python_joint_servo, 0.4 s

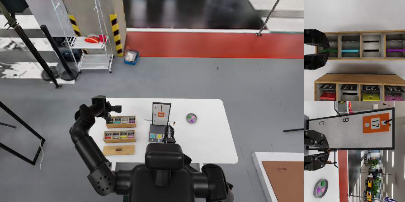R joints -1 -29 52 -118 -22 6 -60, 443 -73 167, 99 -4 -16, -4 -100 0, 10. L joints -110 41 -150 -71 43 11 -48, 517 408 81, 1 0 -100, -100 -7 -1, 10. Camera -123 37 1324, 57 2 -82, 4 -100 0
right.servo_j([-0.011, -0.501, 0.911, -2.062, -0.377, 0.097, -1.048])
right.gripper.move(0.010)
left.servo_j([-1.918, 0.715, -2.624, -1.233, 0.755, 0.200, -0.832])
left.gripper.move(0.010)

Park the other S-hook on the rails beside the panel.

right.servo_j([-0.012, -0.503, 0.911, -2.062, -0.379, 0.097, -1.047])
right.gripper.move(0.000)
left.servo_j([-2.073, 0.736, -2.635, -1.433, 0.802, 0.355, -0.832])
left.gripper.move(0.009)
